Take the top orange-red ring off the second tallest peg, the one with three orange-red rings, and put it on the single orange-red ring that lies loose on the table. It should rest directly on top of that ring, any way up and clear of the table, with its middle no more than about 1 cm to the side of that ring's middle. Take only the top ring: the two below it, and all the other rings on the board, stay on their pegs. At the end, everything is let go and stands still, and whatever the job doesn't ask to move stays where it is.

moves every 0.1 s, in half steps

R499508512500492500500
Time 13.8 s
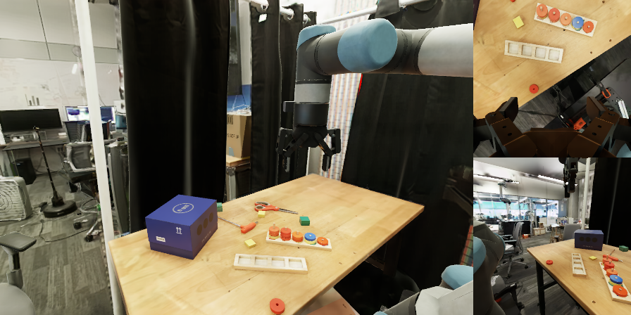C515 R539545387498600501600502503085

R499518526500484500500
R499542556500464500500
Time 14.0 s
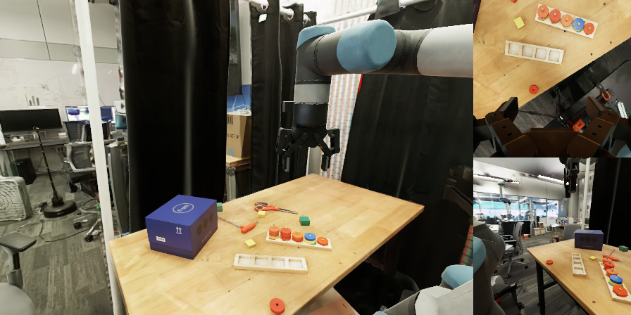C515 R538546388498600502600502506085

R499564584500446498500
R499596616500422498500
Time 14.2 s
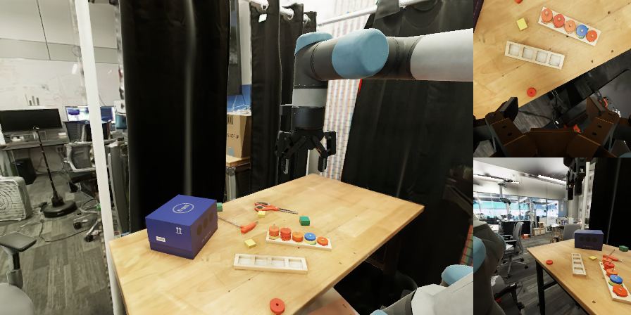C515 R538548393498600502599502516085

R498622640498406498500
R499646654498390496500
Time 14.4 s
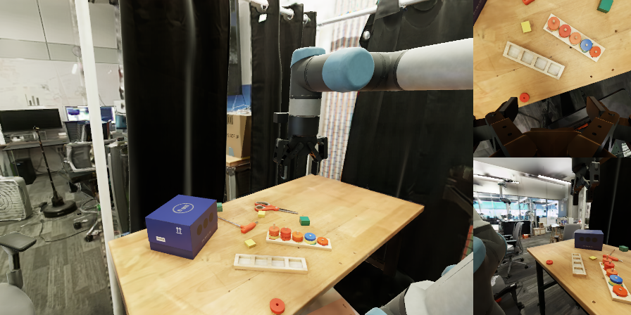C515 R538555401498600502594501534085

R499662658498382496500
R499676652498378496500
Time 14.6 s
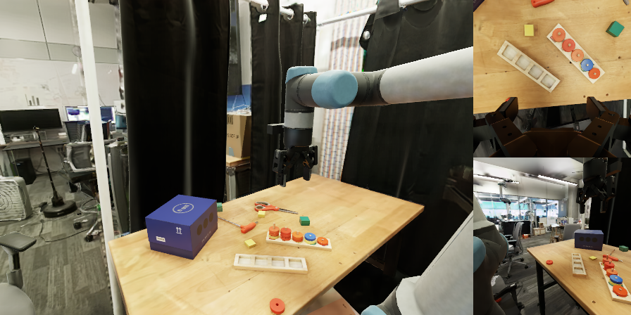C515 R538564411498600501583501556085

R500686644498378496500
R501684620498386496500
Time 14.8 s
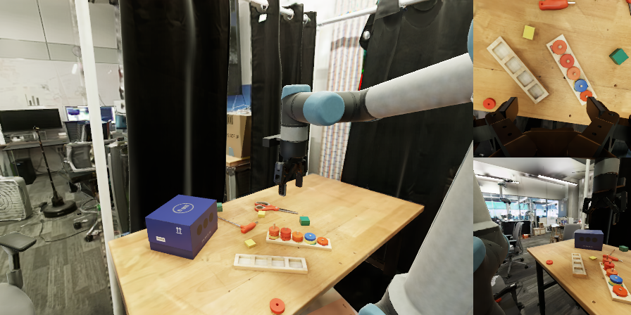C515 R537574420499600501566500575085

R502678600498394498500
R502650570498416498500
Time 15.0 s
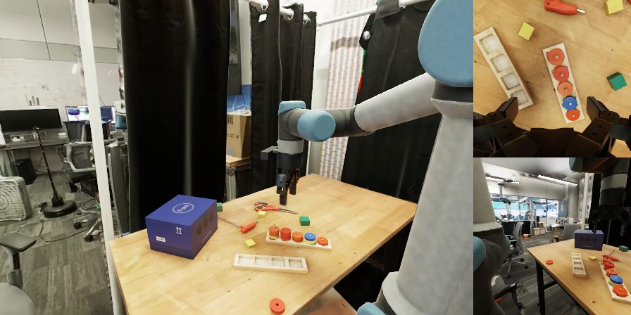C515 R537585427499600500548500588085

R503622548498434498500
R503584526498456498500
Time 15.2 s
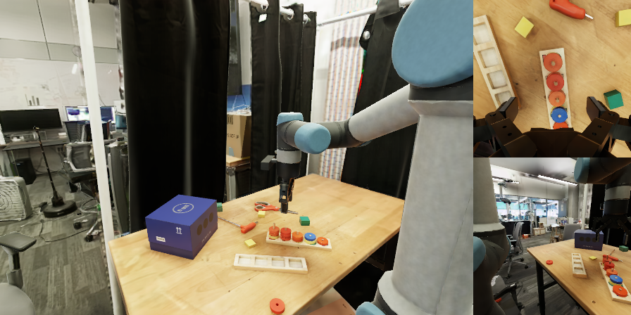C515 R537592431500600500534500594085

R503554512498474498500
R504532504498486500500
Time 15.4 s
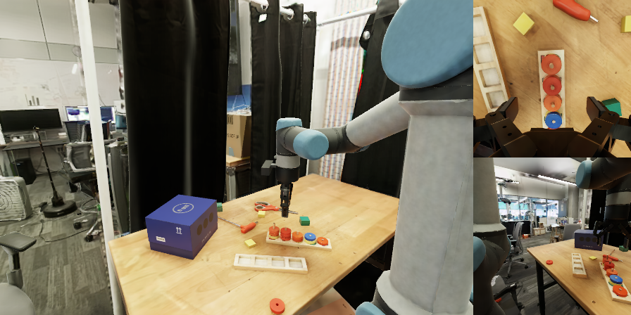C515 R537596432500600500528500596085

R504520500498494500500
R504512498
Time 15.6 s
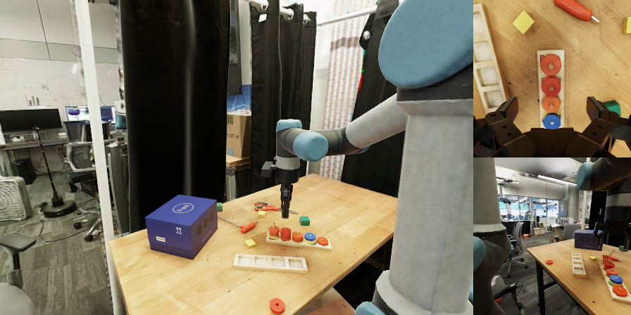C515 R537596432500600500526500597085

R502510496
R502508496
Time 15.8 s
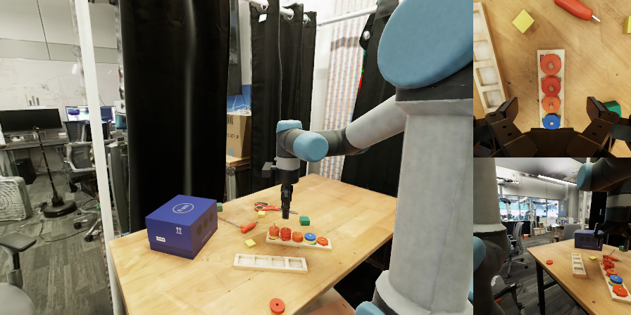C515 R538597432500600500526500597085

R500504496
hold
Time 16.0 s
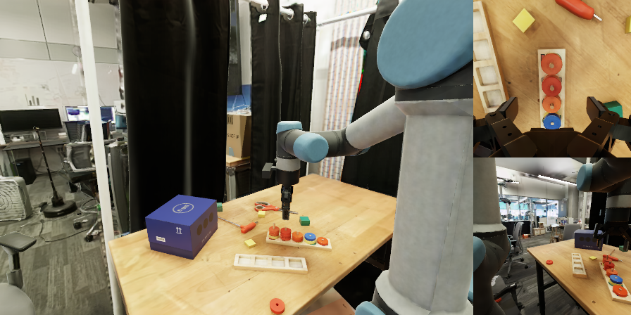C515 R538598432500600500526500597085

hold
hold
hold
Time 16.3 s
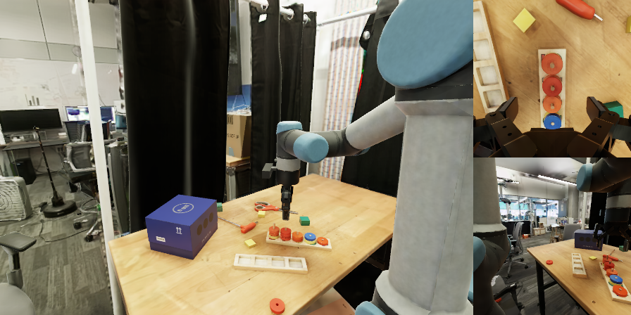C515 R538598432500600499526501597085

R500510500500500500467
R500522500502500500467
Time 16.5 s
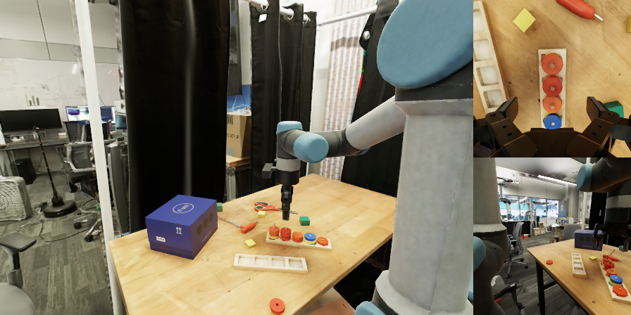C515 R538598432500600499526501597085

R500548500502500500467
R500572500
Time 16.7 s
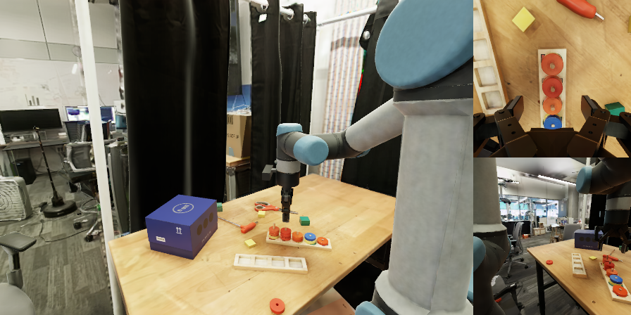C515 R538600432500600500526500597065

R500578500500500500480
R500576500500500500494
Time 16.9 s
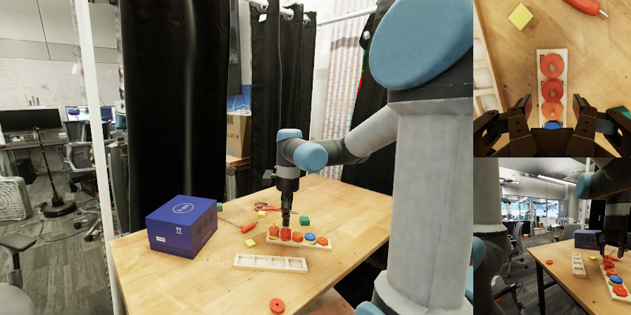C515 R538605432500600500526500597052

R500564500
R500552500
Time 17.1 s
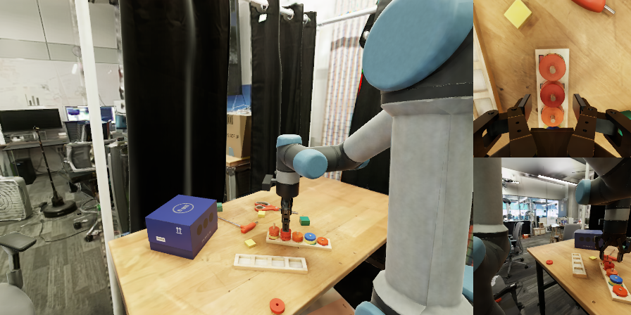C515 R538609432500600500526500597052

R500534502
R500522502
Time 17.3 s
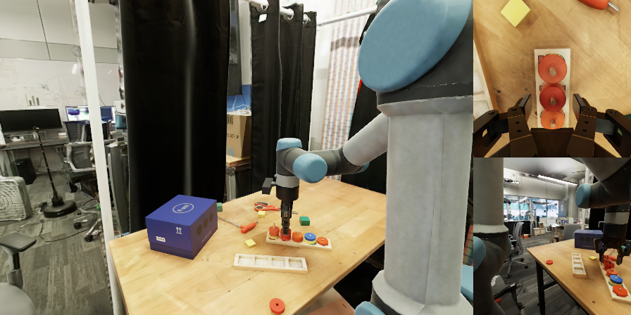C515 R538612432500600500526500597052

R500512502
R500506502
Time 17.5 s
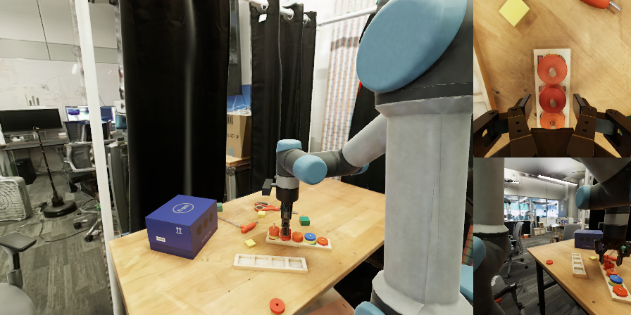C515 R538612432500600500526500597052

hold
hold
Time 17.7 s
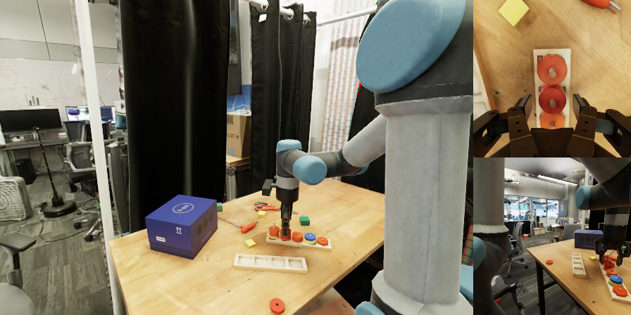C515 R538613432500600500526500597052

hold
hold
R500500500500500500460
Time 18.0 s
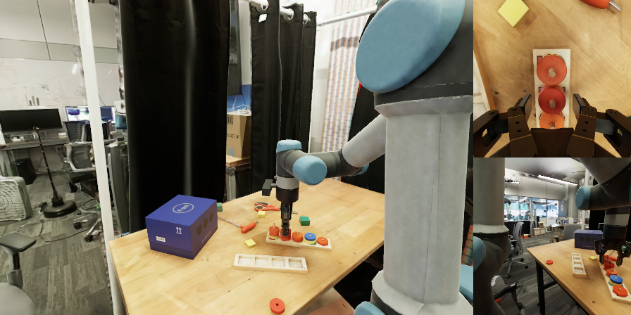C515 R538613432500600500526500597052

R500500500500500500460
R500500500500500500460
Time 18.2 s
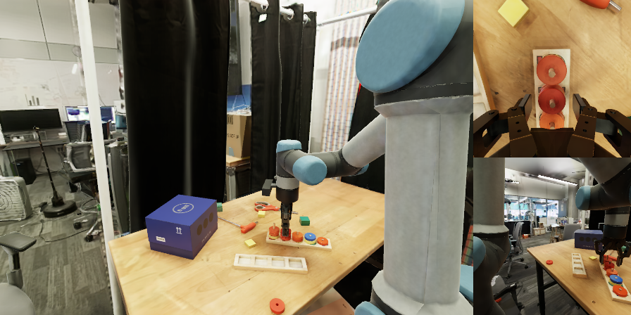C515 R538613432500600500526500597052

hold
R500500500500500500461
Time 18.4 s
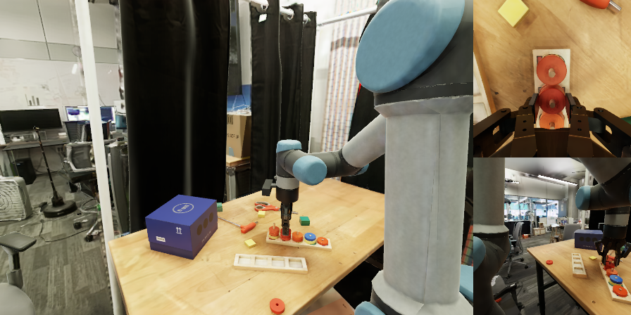C515 R538613432500600500526500597033

R500500500500500500467
R500500500500500500467
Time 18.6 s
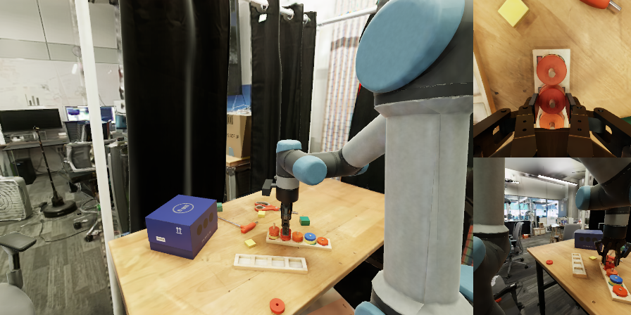C515 R538613432500600500526500597033

R500500500500500500467
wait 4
R500488500
R500478500
R500458500
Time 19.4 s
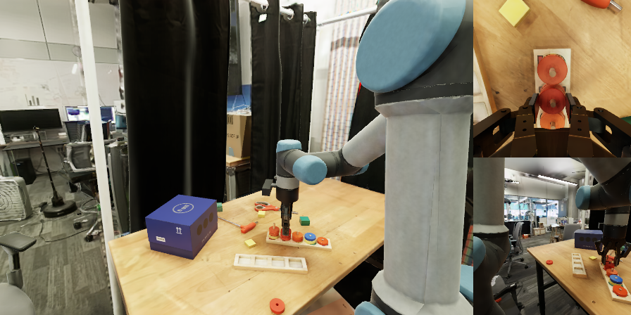C515 R538612432500600499526501597033

R500442500
R500428502
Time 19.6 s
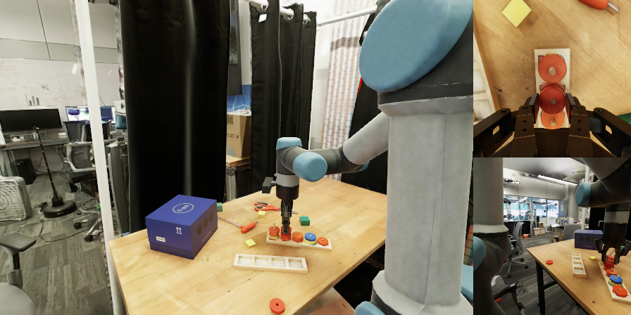C515 R538610431500600499526501597033

R500420502
R495422490
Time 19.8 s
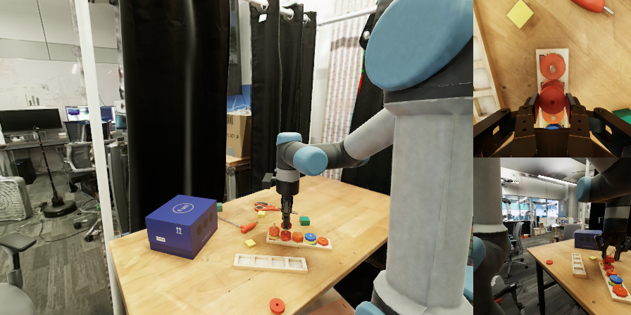C515 R538605431500600499526501597033

R491428475
R479438439
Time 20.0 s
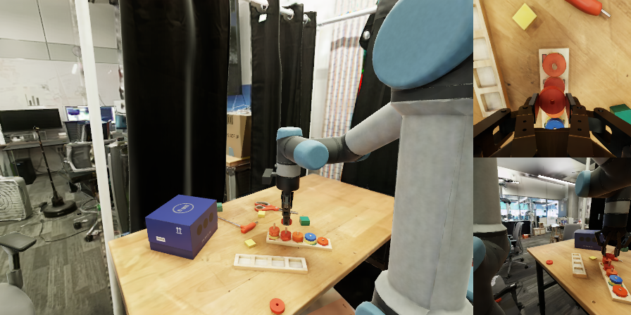C515 R538601430500600499526501597033

R469446406
R458460361
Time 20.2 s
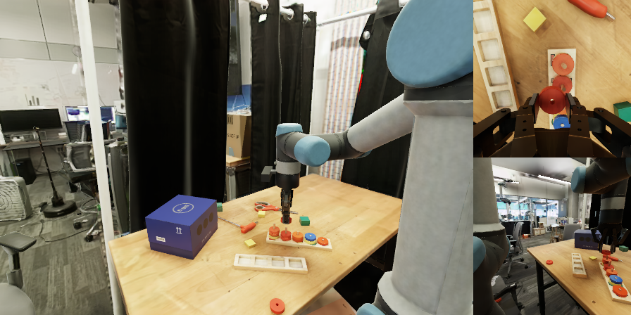C515 R536598425500600499526501597033

R450474327
R443492302
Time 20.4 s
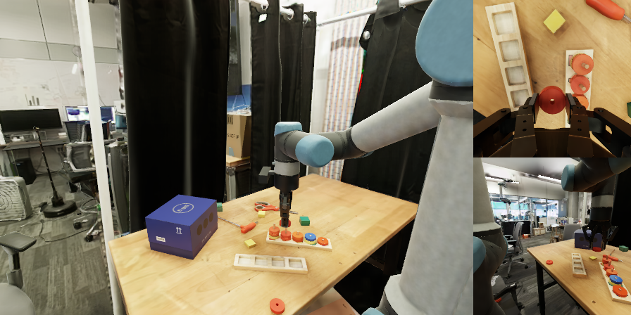C515 R533596416500600499526501597033

R440508288
R438522280
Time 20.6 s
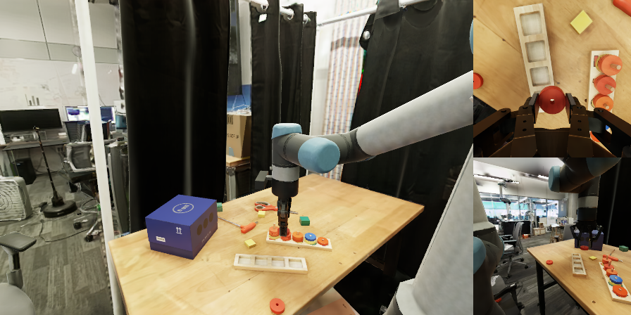C515 R529597403500600500526500597033

R439534276
R444540292
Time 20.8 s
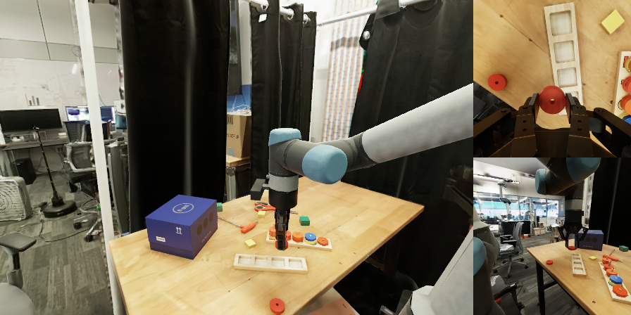C515 R525599390500600499526501597033

R449542307
R459538345
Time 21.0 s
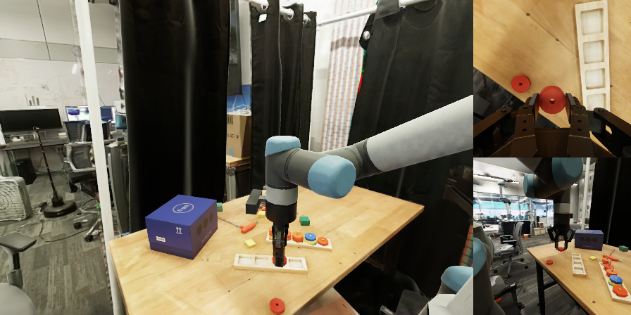C515 R522601378500600499526501597033

R469532378
R480520421
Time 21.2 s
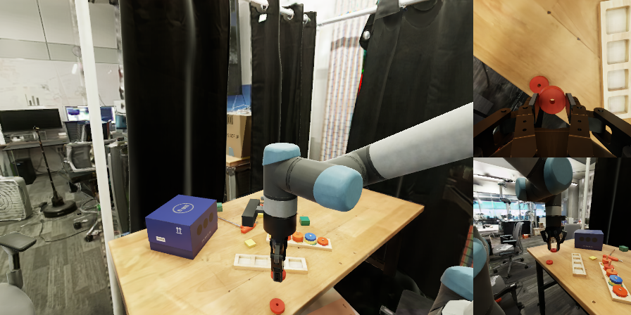C515 R520604370500600499526501597033

R489512451
R493504474
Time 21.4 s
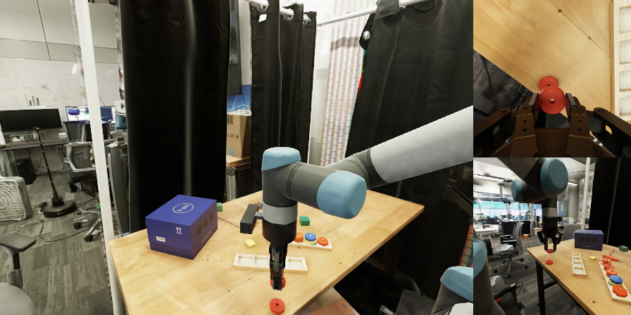C515 R519605367500600499526500597033

R497500488
R496498494
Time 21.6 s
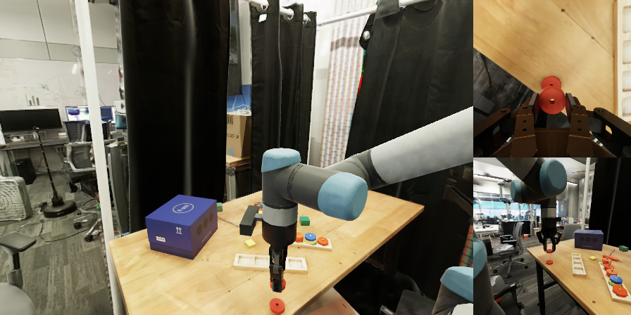C515 R519605366500600499526500597033

R498498498
hold
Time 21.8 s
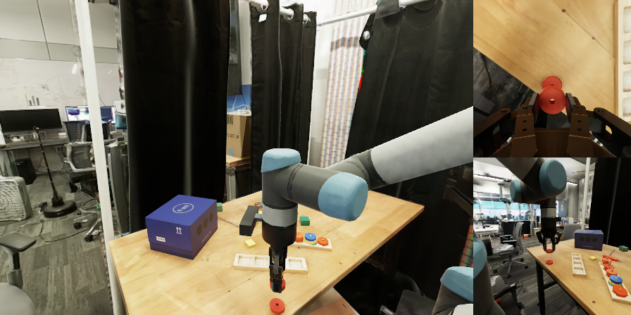C515 R519605366500600500526500597033

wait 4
R500512500
R502522500
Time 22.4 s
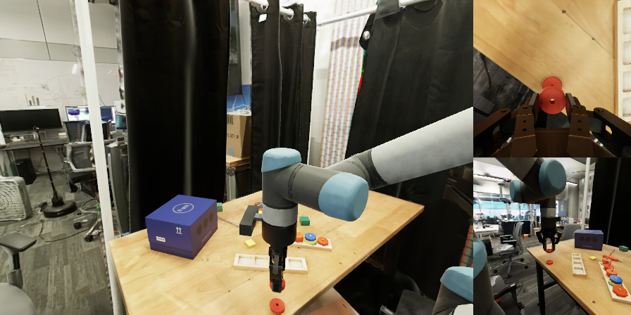C515 R519605366500600500526500597033

R502546500
R504568498
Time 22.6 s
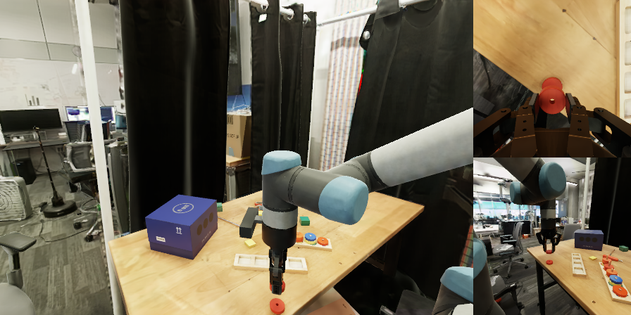C515 R519607366500600500526500597033

R504572498
R504570498
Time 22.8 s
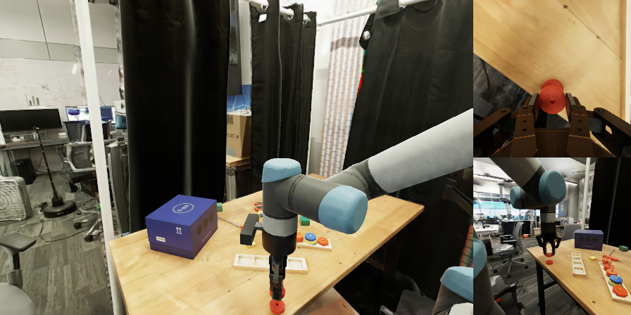C515 R519611365500600500526500597033

R502558500
R502546500
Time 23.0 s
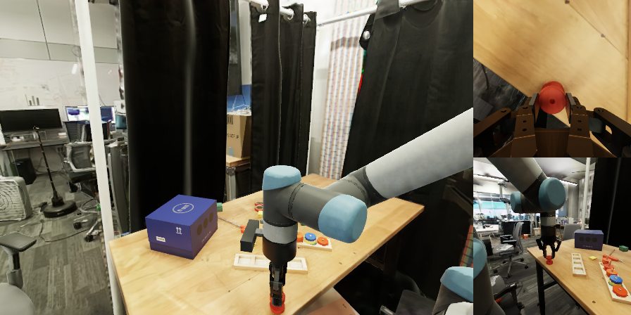C515 R519614365500600500526500597033

R502532500
R502522500
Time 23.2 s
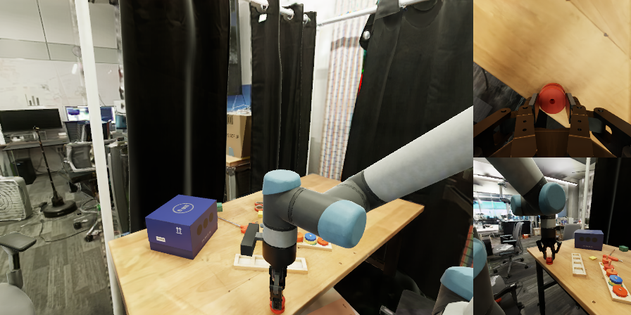C515 R519617365499600500526500597033

R502512500
R502508500
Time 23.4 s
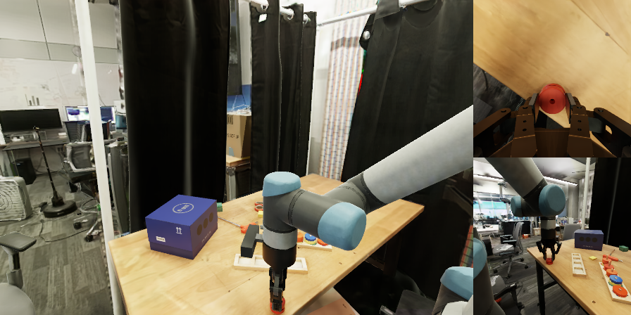C515 R519617365499600500526500597033

R502504502
R502504502
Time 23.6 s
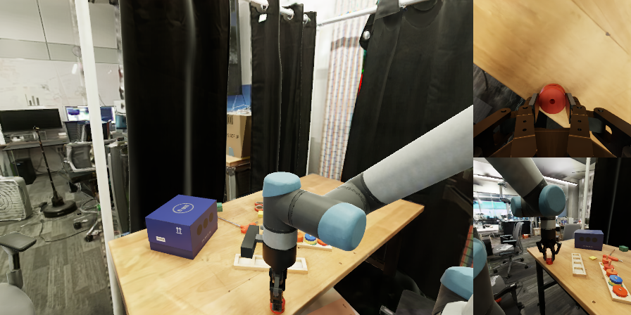C515 R519618365500600500526500597033

hold
hold
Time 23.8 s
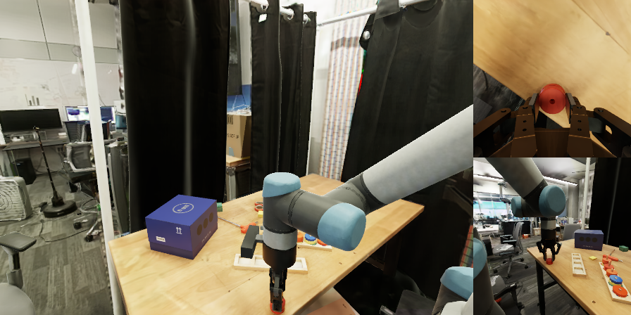C515 R519618365500600500526500597033

hold
R500500500500500500519
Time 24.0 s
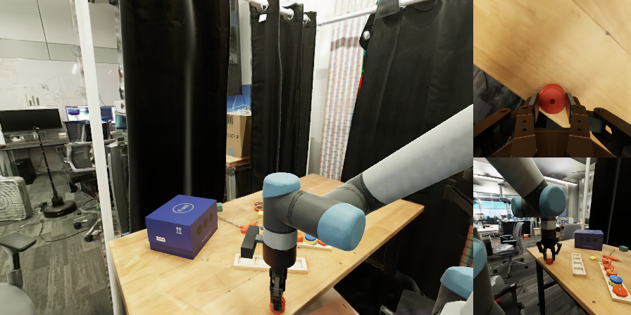C515 R519618366500600500526500597033

R500498500500500500519
R500498500500500500519
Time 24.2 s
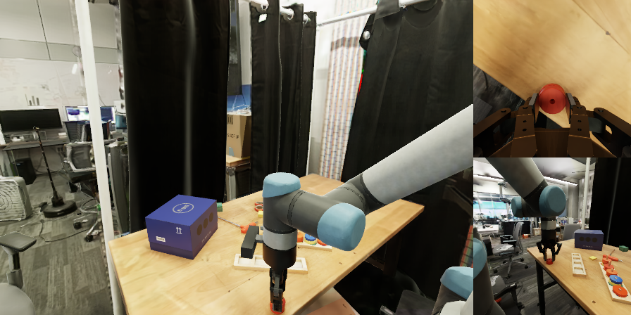C515 R519618366500600500526500597034

R500498500500500500519
R500486500500500500516
